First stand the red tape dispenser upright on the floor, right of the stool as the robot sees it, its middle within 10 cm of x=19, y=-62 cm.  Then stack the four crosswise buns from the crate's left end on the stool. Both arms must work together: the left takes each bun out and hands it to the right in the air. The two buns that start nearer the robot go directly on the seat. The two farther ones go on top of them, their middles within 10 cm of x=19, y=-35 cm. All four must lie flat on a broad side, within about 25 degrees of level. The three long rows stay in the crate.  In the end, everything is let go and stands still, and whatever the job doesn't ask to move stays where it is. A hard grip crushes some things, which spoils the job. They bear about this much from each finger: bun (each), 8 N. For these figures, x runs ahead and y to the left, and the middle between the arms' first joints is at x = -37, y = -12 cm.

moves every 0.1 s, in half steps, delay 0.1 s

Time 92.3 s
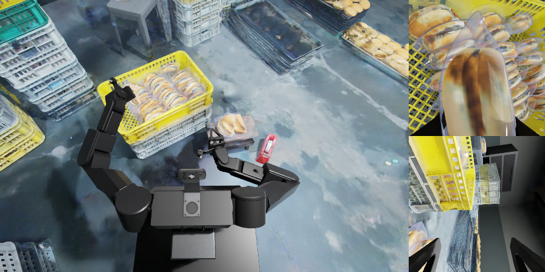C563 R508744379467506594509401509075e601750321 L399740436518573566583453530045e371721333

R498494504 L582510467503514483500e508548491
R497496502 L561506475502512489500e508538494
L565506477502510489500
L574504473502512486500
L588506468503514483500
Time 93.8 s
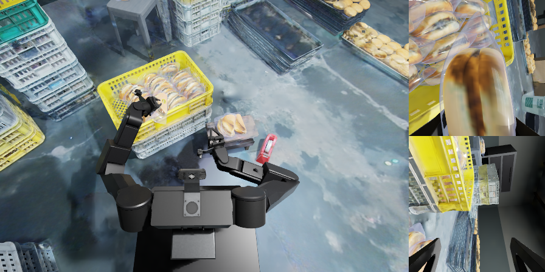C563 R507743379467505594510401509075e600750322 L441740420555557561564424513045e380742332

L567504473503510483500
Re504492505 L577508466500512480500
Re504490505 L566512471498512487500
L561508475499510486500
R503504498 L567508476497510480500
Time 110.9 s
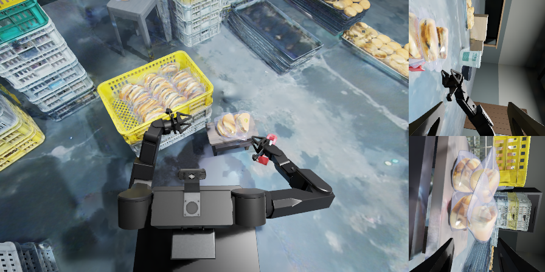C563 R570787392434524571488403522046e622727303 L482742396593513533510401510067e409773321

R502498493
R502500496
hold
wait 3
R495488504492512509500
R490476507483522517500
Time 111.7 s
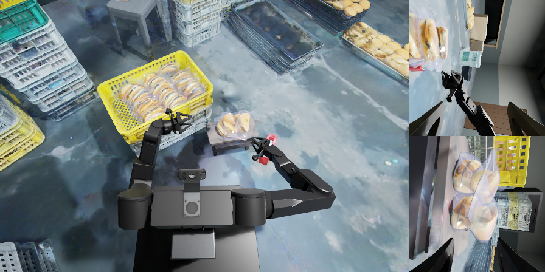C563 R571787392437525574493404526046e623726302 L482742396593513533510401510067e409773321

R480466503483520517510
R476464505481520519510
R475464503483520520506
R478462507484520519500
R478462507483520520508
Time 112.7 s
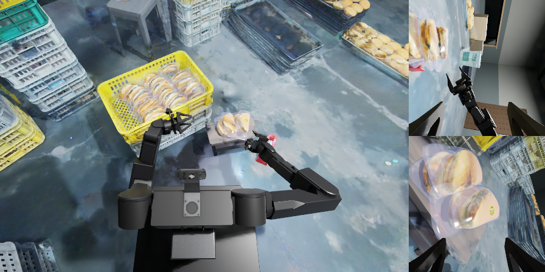C563 R566776394465540585544427553065e625722300 L482742396593513533510401510067e409773321

R467466519484522519505
R457470519485520521500
R454474522485520521509
R458474524485520521508
R457476526483522520505
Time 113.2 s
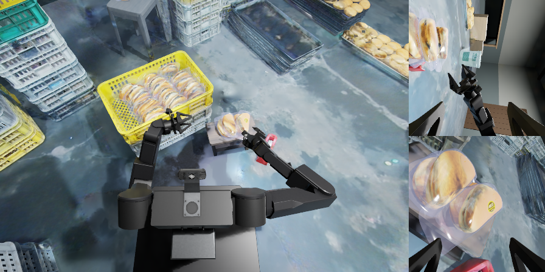C563 R562774396477552582564444553075e623725303 L482742396593513533510401510067e409773321

R457480526483522517500
R453482530484520519500
R451488528483522520500
R454490532481522519506
R455492533481522519506
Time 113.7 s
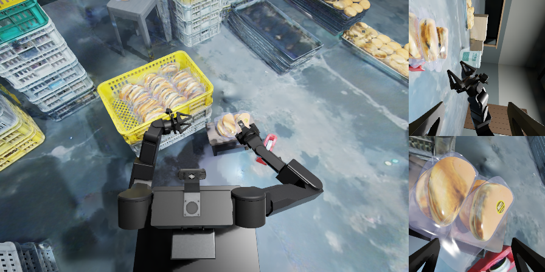C563 R553773400487567573584468544080e615735312 L482742396593513533510401510067e409773321

R462492536482524516500
R464498536480526517500
R466500538479526518507
R464500536477526517507
R467500539479526515500
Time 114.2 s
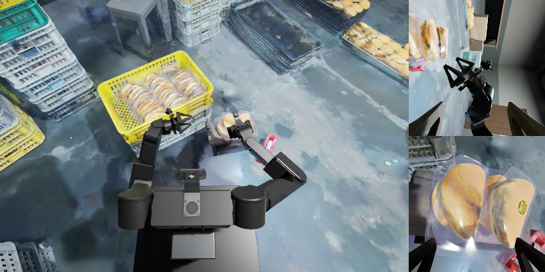C563 R545774405492580559596489527088e605743323 L482742396593513533510401510067e409773321

R464502539479524515500
R477502529487514509500
R484506529492506503500e480482537
R491512524488506501500e484476536
R495512526489504496500
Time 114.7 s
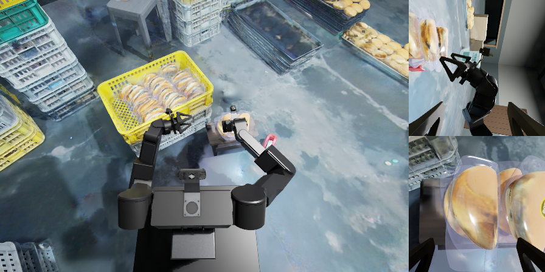C563 R540776410492587549598499518089e597744332 L482742396593513533510401510067e409773321

R492514523492504499500
R483516517492502499500
R485512516492502499500e483480530
R487508519493502500500e485474531
R494506522495502496500
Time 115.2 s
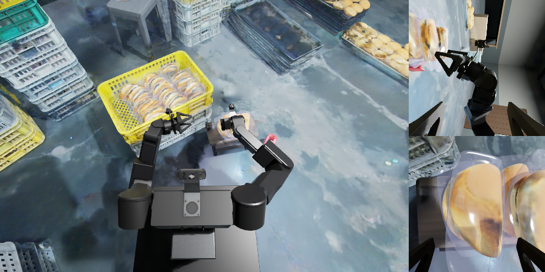C563 R538779412492590542599501516089e594741337 L482742396593513533510401510067e409773321

R496508518496504498500
R491506512
R492500509e492490513
R494498509e494488512
R498496511
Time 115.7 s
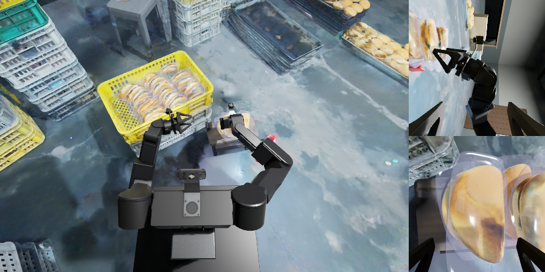C563 R537780413493591540599501515089e593739339 L482742396593513533510401510067e409773321

R498498511
R500498507
R495500504
R494498502
R496500501
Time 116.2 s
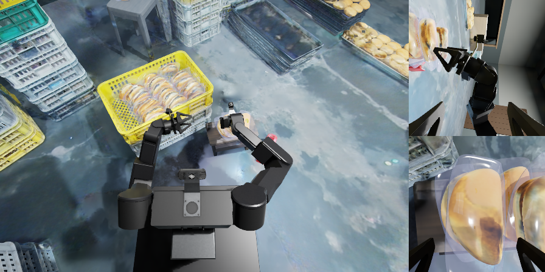C563 R537780414494591540599500514089e593738340 L482742396593513533510401510067e409773321

hold
hold
hold
R529502506500510510500
R558502512500522520500
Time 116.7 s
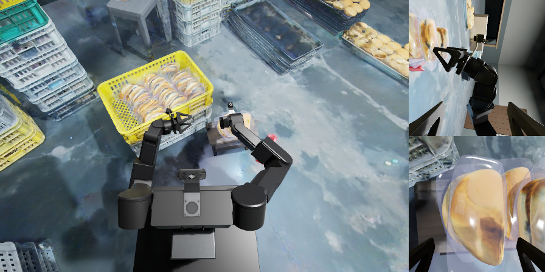C563 R537779415493591541599502514089e593739340 L482742396593513533510401510067e409773321

R587504513499530523511
R601516505497532522511
R595516504497530522506
R590510508499530523500
R588516512499530523500
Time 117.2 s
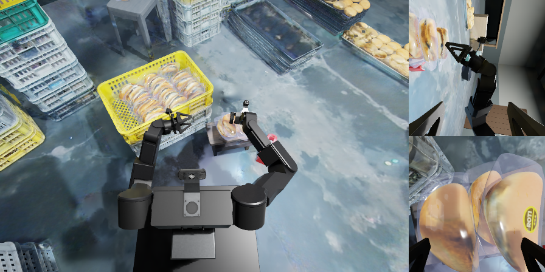C563 R554779419482587545596525490098e599742332 L482742396593513533510401510067e409773321

R586526512498528521500
R557544513497520512500
R532552513495510504500
R510546510497504502500
R494540509
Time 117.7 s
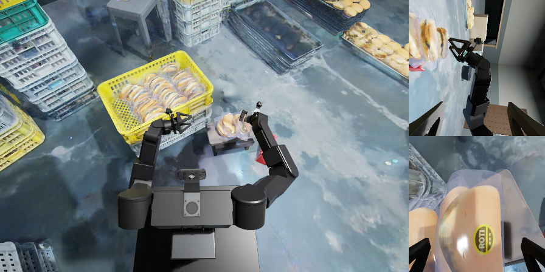C563 R565785424480585548592534479098e600744329 L482742396593513533510401510067e409773321

R494534505
R498534501
R500524497
R500522497
R497522500
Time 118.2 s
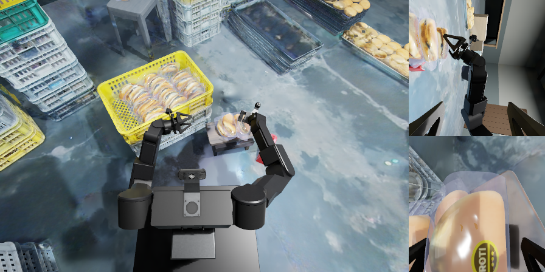C563 R564790426479585549591534478098e597746330 L482742396593513533510401510067e409773321

R496524501
R496522501
R497518500
R498512497497500500489
R496506495497500500489
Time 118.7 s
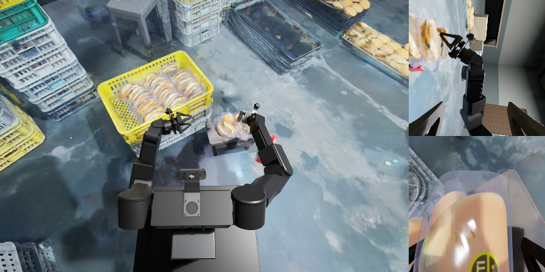C563 R563794427479585548591535478094e596747331 L482742396593513533510401510067e409773321

R495504496498500501485
R493504498498500501492
R493504498
R493502498
R493502498
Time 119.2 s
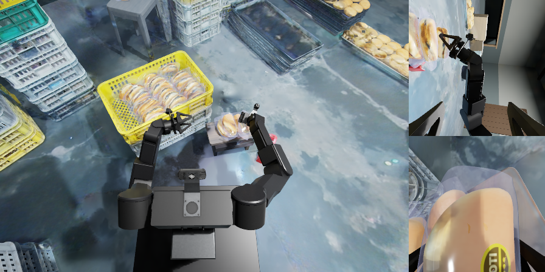C563 R563794427480586547591534477081e595747331 L482742396593513533510401510067e409773321

R493502498
R493502498
R493502498
R494502499
R494500499
R496500498
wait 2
R508492504502496499500
R518484507503492498500
R533488511504482492500
R550494518508474487500
R571500519507478482500
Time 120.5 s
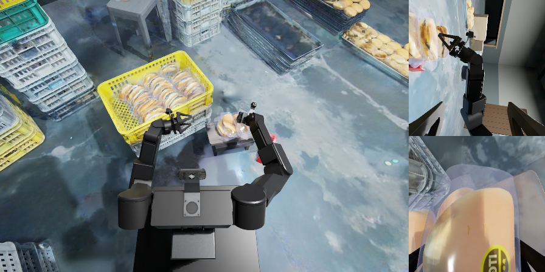C563 R560793429472584546594534496081e596745333 L482742396593513533510401510067e409773321

R580502518507480482500
R573502518507478485500
R574500520507478482500
R573508518505482484500
R572516517505484486500
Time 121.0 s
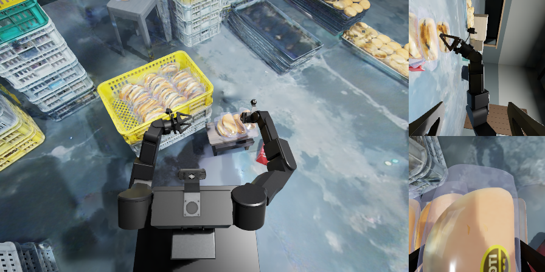C563 R567794433469584544594522525081e597739336 L482742396593513533510401510067e409773321

R559528509503494490500
R547532503498506494500
R520524497
R510518500
R513518501
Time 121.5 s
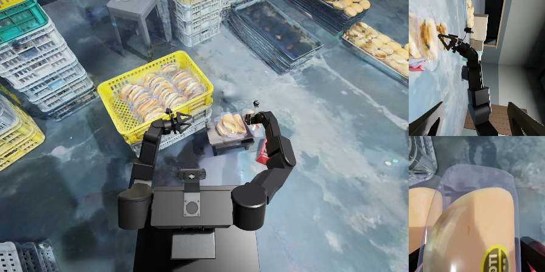C563 R573799434471585544594518528081e596737339 L482742396593513533510401510067e409773321

R519520499
R519518496
R518516497
R518514497
R518516497
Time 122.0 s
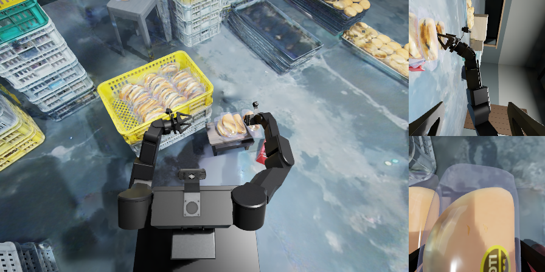C563 R573802434470585544594518528081e595737340 L482742396593513533510401510067e409773321

R518516497
R518516497
R518512494
R519510496
R519506496
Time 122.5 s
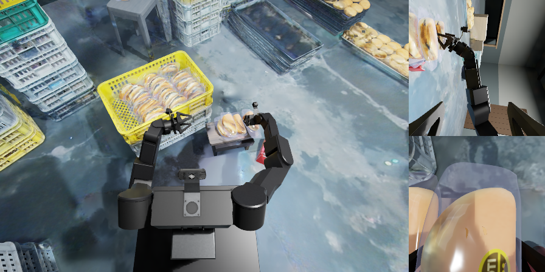C563 R572803435470584545594518529081e594737340 L482742396593513533510401510067e409773321

R519508496
R519508496
R519506496
R519506496
R516504495
R512504496
R510504497
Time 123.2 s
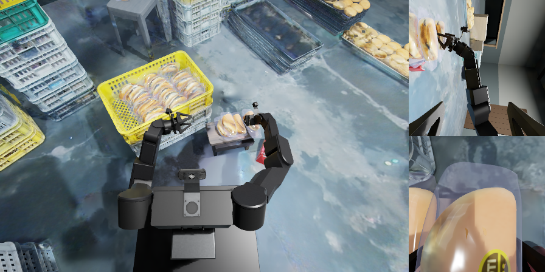C563 R573803435470584545594518528081e594737340 L482742396593513533510401510067e409773321

R510504497
R509504496
R508504497
R508502497
R508502497
R506502498
R506502498
R505502496
R503500498
hold
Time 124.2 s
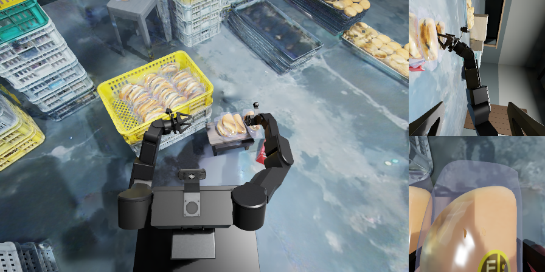C563 R575804434472585545595517527081e594737340 L482742396593513533510401510067e409773321

R493500500
R490498503
R490498503
R487498502501498502506
R486496501501498502506
R487496502501498502505
